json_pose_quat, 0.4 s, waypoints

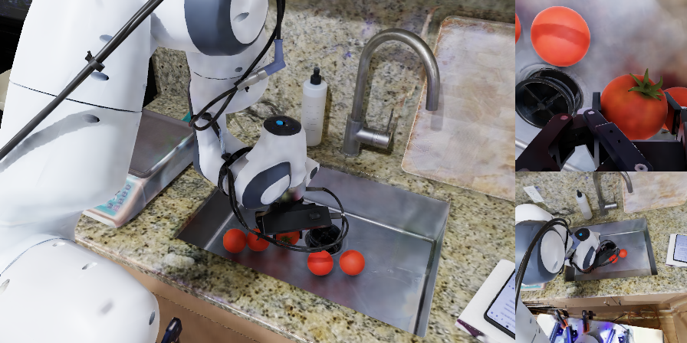R 519 -10 76, 15 0 -99, -62 78 -10, 57. Camera -92 -307 825, 66 41 -63, 53 -85 0
{"arm": {"position": [0.519, -0.010, 0.076], "rotation": [0.071, -0.330, 0.941, -0.027], "gripper": 0.057}}

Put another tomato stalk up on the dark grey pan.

{"arm": {"position": [0.513, 0.077, 0.195], "rotation": [0.045, -0.102, 0.986, 0.126], "gripper": 0.017}}
